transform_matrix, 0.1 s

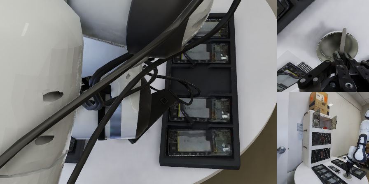R 445 -20 33, 12 17 -98, -79 62 1, 10. Camera 0 -207 864, 53 14 -83, 8 -99 -12
matrix: -0.606 -0.786 0.119 0.445 -0.767 0.618 0.174 -0.020 -0.210 0.014 -0.977 0.033; gripper: 0.010

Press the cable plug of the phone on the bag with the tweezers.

matrix: -0.583 -0.803 0.118 0.449 -0.787 0.595 0.160 -0.023 -0.199 0.000 -0.980 0.031; gripper: 0.000
